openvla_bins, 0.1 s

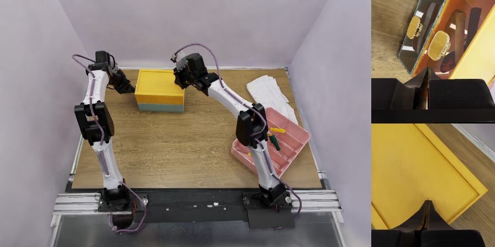R -45 -206 1037, -66 -26 71, 66 -65 37, 0. L -255 -168 1059, 39 2 92, 72 -64 -29, 0. Camera 961, 0 -50 -87

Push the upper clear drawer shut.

128 128 128 128 128 128 0 128 128 128 128 128 128 0
